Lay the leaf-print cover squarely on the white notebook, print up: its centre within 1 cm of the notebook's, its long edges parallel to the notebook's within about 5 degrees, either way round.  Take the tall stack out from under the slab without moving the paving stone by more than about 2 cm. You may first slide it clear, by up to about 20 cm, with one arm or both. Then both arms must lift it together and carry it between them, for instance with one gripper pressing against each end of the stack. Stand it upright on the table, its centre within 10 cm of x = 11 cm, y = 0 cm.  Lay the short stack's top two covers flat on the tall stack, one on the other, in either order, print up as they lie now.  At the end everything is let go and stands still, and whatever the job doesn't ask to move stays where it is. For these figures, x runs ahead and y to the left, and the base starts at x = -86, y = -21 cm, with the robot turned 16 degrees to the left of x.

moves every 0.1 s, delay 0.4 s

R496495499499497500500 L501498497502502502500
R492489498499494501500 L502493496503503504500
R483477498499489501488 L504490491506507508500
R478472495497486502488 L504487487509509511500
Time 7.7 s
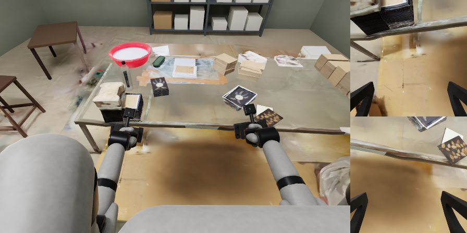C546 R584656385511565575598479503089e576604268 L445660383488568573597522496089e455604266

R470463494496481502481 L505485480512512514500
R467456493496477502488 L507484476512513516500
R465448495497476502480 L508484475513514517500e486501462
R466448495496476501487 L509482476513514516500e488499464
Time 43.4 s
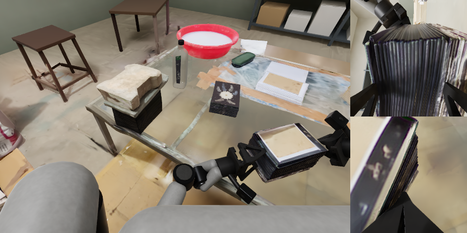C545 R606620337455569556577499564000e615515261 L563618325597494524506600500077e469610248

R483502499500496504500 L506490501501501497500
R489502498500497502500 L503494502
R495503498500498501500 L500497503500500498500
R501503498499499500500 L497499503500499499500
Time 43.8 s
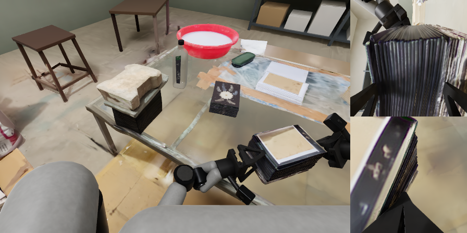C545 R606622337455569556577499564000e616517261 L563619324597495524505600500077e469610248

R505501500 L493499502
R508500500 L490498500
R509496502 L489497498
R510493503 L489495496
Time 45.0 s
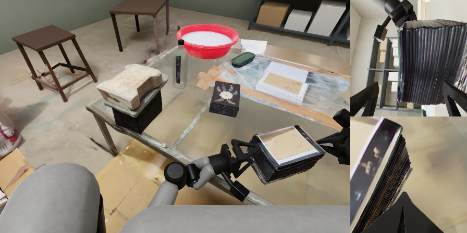C545 R611616337453570555576501564000e614514260 L557611325597492525507600502077e465610245

L500505498
R498502499 L500505498
R498502499 L500505498
R498502499 L501505498
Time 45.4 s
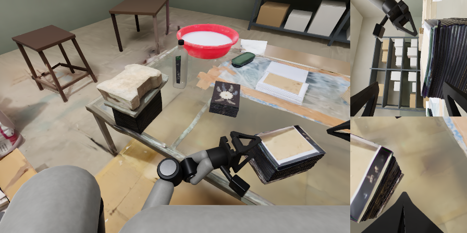C545 R614603339455569556576498565000e611505258 L555603324596492525508600502077e465610243

R498502500 L501504499
R499502500 L500503499
R499502500 L500502500
hold
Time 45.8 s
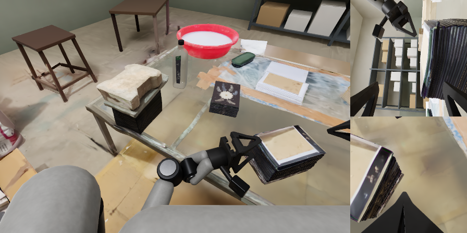C545 R614603339454569556576498565000e611505258 L555603324597492525508600502077e465610243

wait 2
R504498493500500500514 L496495505499498503500
R509495487500500500507 L493488510497497505500
R519489475499501499513 L487480524496493507500
R526480471501501498507 L483480536494489510500
R534485466499504496522 L481492553492486514492
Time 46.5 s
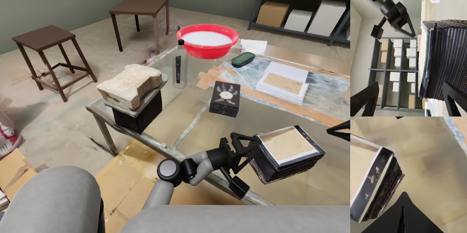C545 R614604338454569555576499565000e611504258 L555604324597494525506600501077e465610243

R532493466497506495518 L483503562491484515492
R527500468495508495527 L484511568490483516491
R527504469494509494518 L486512566490484516500e506495540
R527505471495509494527 L491511559491485515500e507493539
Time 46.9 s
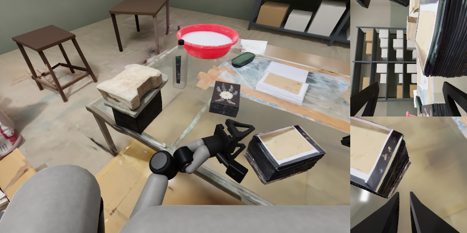C545 R619601327453570554577502564016e608501256 L550600334593510534493599492075e464610245

R529506469494510493519 L496511551493486514500
R529507469494510493527 L505511542493488512500
R529507469494510494518 L507515539492488512500
R525506474495508495519 L509513536493488512500
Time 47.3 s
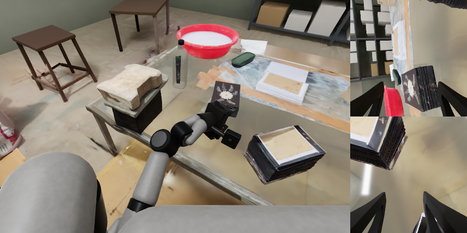C545 R628603313462576553583504555049e605497254 L543606359578537550474592473065e466609258

R519505480496506495511 L511511534494489511500
R512502491498503496506 L509507526496492508500
R508500495499502498500 L507503519498494505500
R506499498 L504499510499497502500
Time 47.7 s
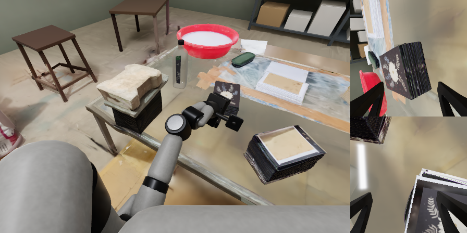C545 R638606301473582550590502544080e604496253 L543615375559558557462581456065e472606269

R505500498 L503497504
R505500499 L502496502
R505500499 L502496502
R503500499 L502496502
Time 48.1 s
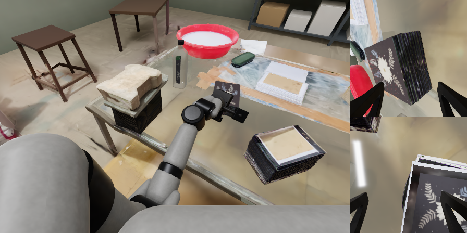C545 R640607298477584549591501541088e604496253 L545619384546567558458574447065e479602277

L502497502
L501498502
hold
hold
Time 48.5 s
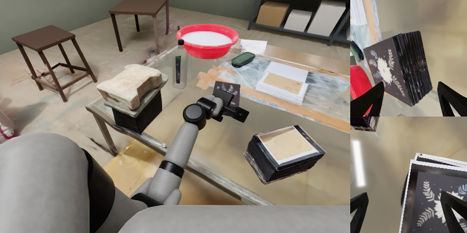C545 R641607298477584549591501540088e604496253 L546619385546568558458574447065e479601278

hold
L501504510496500503505
L501506520491501507505
L502507527491501508500
L506505528493501506500
L508512520496501503500
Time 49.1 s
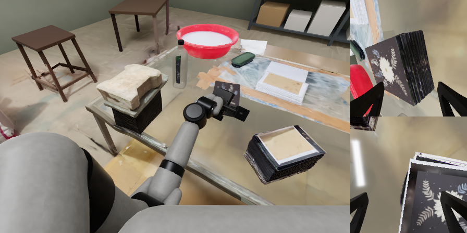C545 R642607297478584549592501540088e604496253 L546619385545569557458573446065e480600279

L507513516
L503513510
L501512504
L500509500
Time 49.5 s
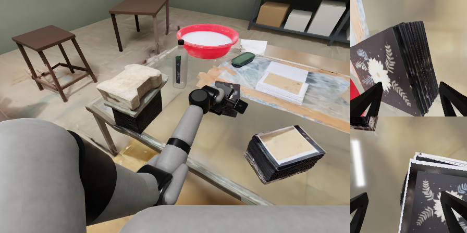C545 R642607297478584549592501540088e604496253 L547623394538578549452562438068e484592290

L499510497
L497510493
L496509491
L494511487
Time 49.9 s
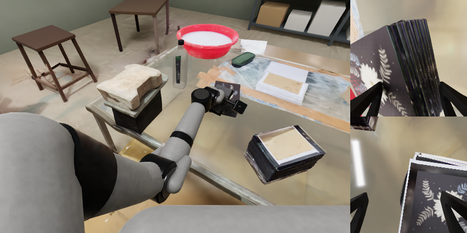C545 R642607297478584549592501540088e604496253 L548628398538579548452561437068e486588294

L493510485
L492510483
L492510482
L491510483
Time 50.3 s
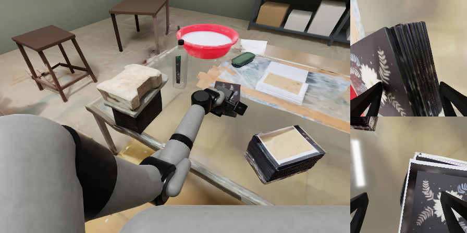C545 R642607297478584549592501540088e604496253 L549629397539578549452563439069e485590292

L491509483e487512488
L493506487e488509491
L494503491
L495498495
